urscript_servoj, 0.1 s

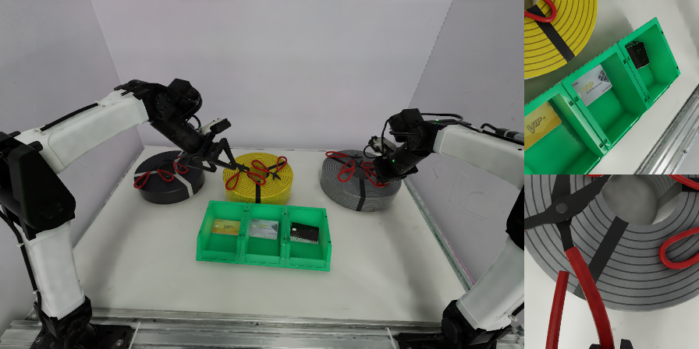R joints 10 96 81 -49 3 -8, 404 -343 166, 44 3 -90, 27 -96 10, 9. L joints -28 108 110 -69 34 -4, 335 119 254, 3 -64 -77, -53 -66 53, 93. Camera -170 7 662, 76 1 -65, 2 -100 1
servoj([0.1690, 1.6808, 1.4197, -0.8596, 0.0455, -0.1401]) # right
rq_move(231) # right
servoj([-0.4850, 1.8836, 1.9265, -1.2081, 0.5906, -0.0678]) # left
rq_move(2) # left

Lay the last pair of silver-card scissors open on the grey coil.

servoj([0.0888, 1.7611, 1.4635, -0.8196, 0.0085, -0.2165]) # right
rq_move(255) # right
servoj([-0.4858, 1.8924, 1.9302, -1.2045, 0.5907, -0.0629]) # left
rq_move(0) # left
